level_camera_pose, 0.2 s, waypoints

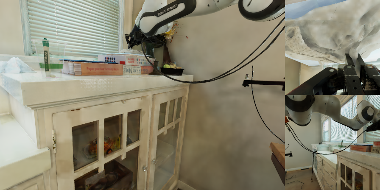R -84 -101 977, -41 61 68, -86 -3 -50, 9. Camera 63, 1 20 98, 100 -6 0
R479475494459561568414497450009

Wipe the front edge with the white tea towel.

R479475494459561568414497450038
